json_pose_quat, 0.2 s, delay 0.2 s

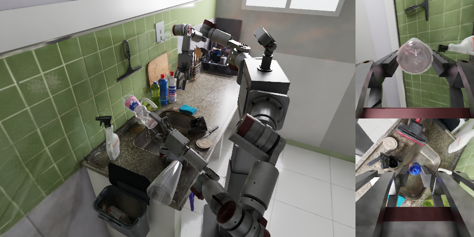R 379 -173 419, 7 48 -87, 95 24 20, 26. L 451 292 487, 81 -51 30, 31 -5 -95, 58. Camera 218 1063 1040, 12 -82 -56, -99 -14 0
{"right": {"position": [0.379, -0.173, 0.419], "rotation": [0.120, -0.577, -0.777, -0.221], "gripper": 0.026}, "left": {"position": [0.451, 0.292, 0.487], "rotation": [0.432, -0.254, 0.537, -0.679], "gripper": 0.058}}

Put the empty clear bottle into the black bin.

{"right": {"position": [0.387, -0.184, 0.330], "rotation": [0.033, -0.594, -0.799, -0.088], "gripper": 0.000}, "left": {"position": [0.508, 0.368, 0.441], "rotation": [0.425, -0.475, 0.502, -0.584], "gripper": 0.017}}
